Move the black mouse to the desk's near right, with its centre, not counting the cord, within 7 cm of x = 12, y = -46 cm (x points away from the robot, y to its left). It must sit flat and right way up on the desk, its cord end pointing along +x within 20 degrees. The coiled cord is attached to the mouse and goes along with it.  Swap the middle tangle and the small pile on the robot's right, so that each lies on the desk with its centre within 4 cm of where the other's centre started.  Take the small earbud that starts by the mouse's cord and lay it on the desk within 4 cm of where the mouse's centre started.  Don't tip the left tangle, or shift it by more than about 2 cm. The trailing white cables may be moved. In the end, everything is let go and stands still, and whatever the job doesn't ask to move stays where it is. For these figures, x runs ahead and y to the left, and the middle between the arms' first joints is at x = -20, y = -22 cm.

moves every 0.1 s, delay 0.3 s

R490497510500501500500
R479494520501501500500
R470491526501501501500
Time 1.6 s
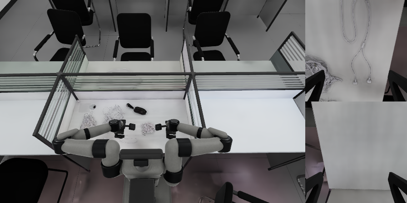C557 R532793367500600496499504600089e587705319 L443792368501600499500499400089e387705316

R470490525501501500500
R471491524501502500500e479503532
R480493516e485498520
R481492519502500500500
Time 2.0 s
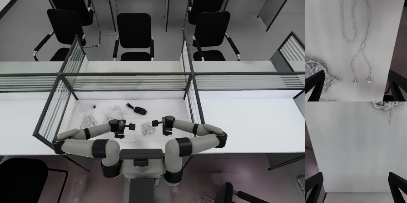C557 R525791375500600497502503600089e584709326 L443792368501600499500499400089e387705316

R479495521501502500500
R471495524500502500500
R479494516
R480497516501501501500
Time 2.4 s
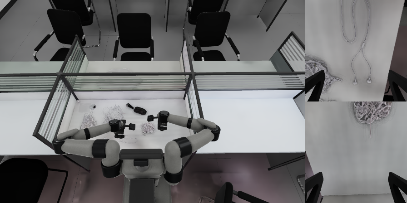C557 R517789383500600498506502600089e578710335 L443792368501600499500499400089e387705316

R479500522501503501500
R472500528502504502500
R479501514
R481505514500502502500
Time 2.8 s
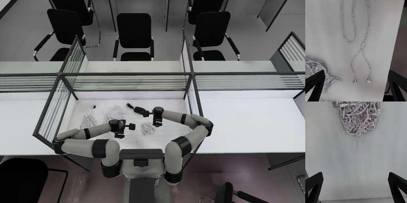C557 R509787391499600499509501600089e570713343 L443792368501600499500499400089e387705316

R480508521500504502500
R474509527501505503500
R479505514501502503500
R482508514501502503500e483506508
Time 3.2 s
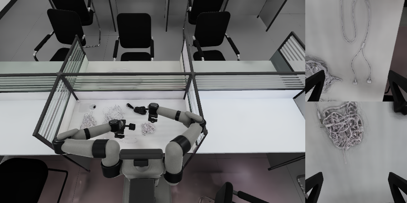C557 R501788400497600501514499599089e563717349 L443792368501600499500499400089e387705316

R482512521501504503500e478509510
R476513526501505504500
R479507516501502503500
R480511514501502503500
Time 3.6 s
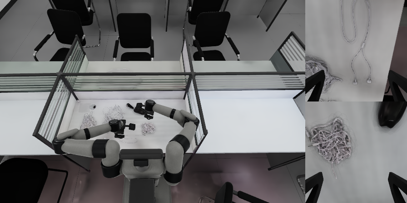C557 R494792408493600502521499598089e555722353 L443792368501600499500499400089e387705316

R480514521501504504500
R479516523501505505500
R481511513501502504500
R483508511501501503500
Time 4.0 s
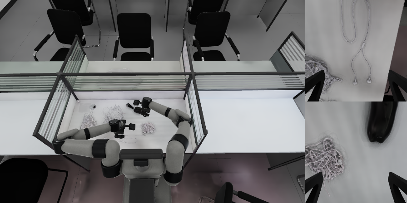C557 R487796416489599504527499596089e546726356 L443792368501600499500499400089e387705316

R487507512501502502500
R488507512
R488506508501501502500
R490504507
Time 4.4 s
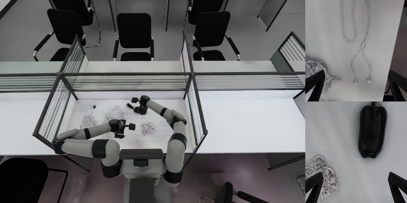C557 R481800423484599505533500594089e539731358 L443792368501600499500499400089e387705316

R493504506
R494503505500500501500
R494501504
R495502504
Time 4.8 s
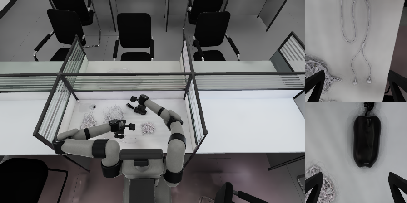C557 R478802426482598507535500594089e534732358 L443792368501600499500499400089e387705316

R495502503501500500500
R494502503
R495502503500500501500
R497501502
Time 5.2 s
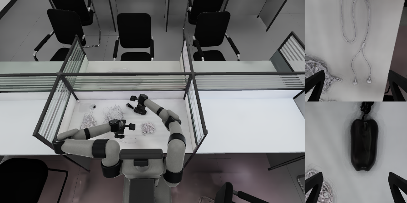C557 R476803428482598507536500593089e531732359 L443792368501600499500499400089e387705316

hold
hold
hold
hold
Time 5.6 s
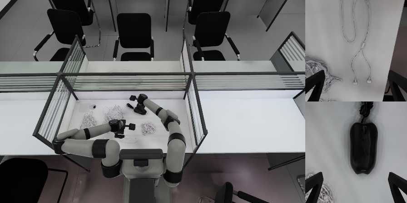C557 R475804429481598507537501593089e529733359 L443792368501600499500499400089e387705316

R496510506504500501500
R493521512508501503500
R492533510506502503495
R492537507503502502495
R492524504
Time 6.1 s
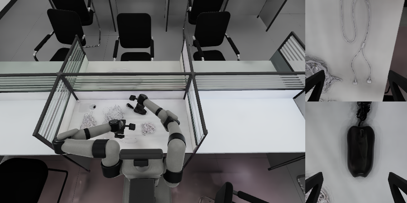C557 R474805431479597511537497593089e528734358 L443792368501600499500499400089e387705316

R491515502
R493515504
R495513504
R495512500
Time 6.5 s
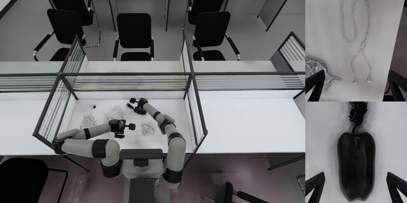C557 R472818434477596515539495592084e523740357 L443792368501600499500499400089e387705316

R496505501501500500494
R498501501501500500494
R499500500500500500488
R500500500500500500488
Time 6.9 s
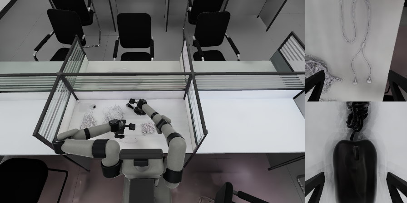C557 R470822435477596516539494592083e518740357 L443792368501600499500499400089e387705316

R499499500500500500488
R500499501500500500488
R500500500500500500488
R500499501500500500488
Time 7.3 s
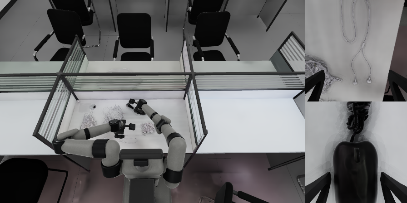C557 R470823435477596516539494592066e517740357 L443792368501600499500499400089e387705316

R500499500500500500488
R500500500500500500494
R500501500500500500494
R500489500500500500494
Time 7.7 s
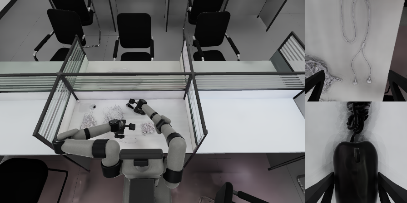C557 R470823435477596516539494592057e517740357 L443792368501600499500499400089e387705316

R500478500500500500504
R501464499
R504457499
R505456496
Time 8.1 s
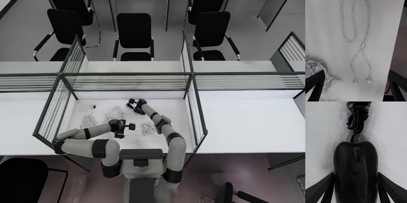C557 R469821435477596516539494592057e519740357 L443792368501600499500499400089e387705316

R506458495
R505475496
R504491499
R502501498
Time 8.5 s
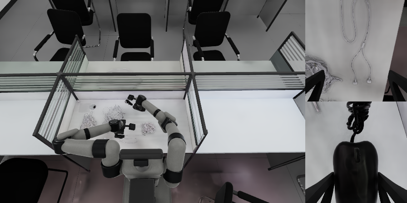C557 R470804433476596517539494592057e526736358 L443792368501600499500499400089e387705316

R501503497
R500501498
R500501498
hold
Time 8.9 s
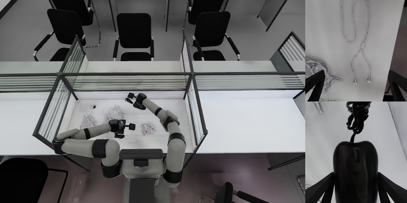C557 R471799434477596518539492592057e529734359 L443792368501600499500499400089e387705316

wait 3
Re500499500
R499499499501498500500e502498500
R499499499502497500500e504497500
R498496500503496500500e505494500
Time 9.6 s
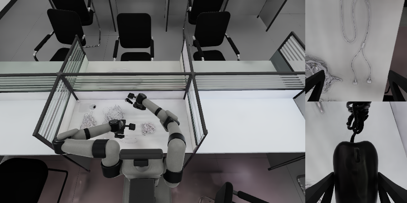C557 R471800433477596517539493592057e529734359 L443792368501600499500499400089e387705316

R496494499503495500500e506491501
R495494497504493500500e508489501
R496495495504493501500e511488500
R499495493504493501500e513486500
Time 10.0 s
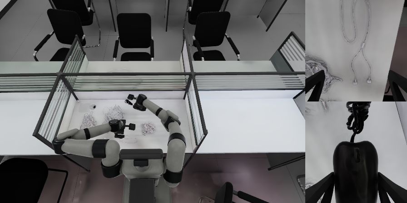C557 R470800431476596516536493593057e531733359 L443792368501600499500499400089e387705316

R501496491503494501500e514484499
R502497489503494501500e514482499
R504498487502495502500e515481498
R507498484501496502500e516480497
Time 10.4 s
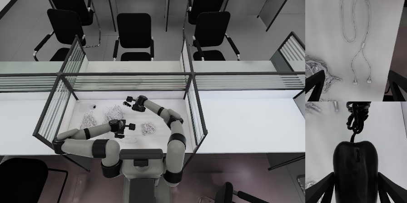C557 R468800427474595517527490596057e535729359 L443792368501600499500499400089e387705316

R512499483501498502500e517478496
R515500481500499502500e518477494
R519500481499502503500e518476493
R523500481499505503500e519475491
